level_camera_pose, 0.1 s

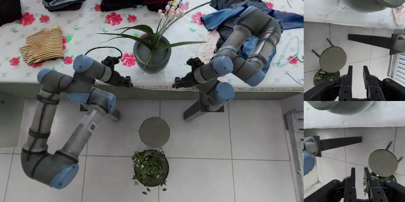R 139 864 297, -52 85 1, 85 52 0, 18. L -120 864 301, 52 85 0, 85 -52 0, 21. Camera 1126, 1 97 24, 100 -1 0
R535716324448585501585552500018 L470716325552585500585448500021

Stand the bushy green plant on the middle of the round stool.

R535716320448585501585552500000 L470716321552585500585448500000
